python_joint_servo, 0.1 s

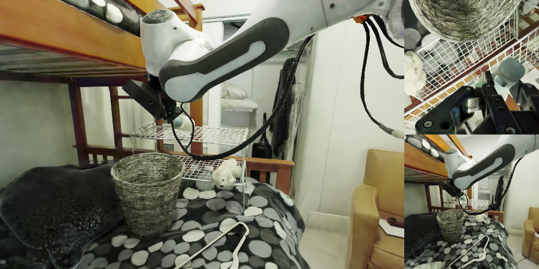R joints 52 20 -27 -87 -34 131 117, 725 276 466, 64 -28 -71, 76 40 52, 25. Camera 66 525 547, 84 -50 -20, -51 -86 1
arm.servo_j([0.902, 0.349, -0.476, -1.518, -0.599, 2.280, 2.035])
arm.gripper.move(0.025)

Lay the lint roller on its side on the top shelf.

arm.servo_j([0.926, 0.248, -0.518, -1.659, -0.762, 2.261, 2.002])
arm.gripper.move(0.000)
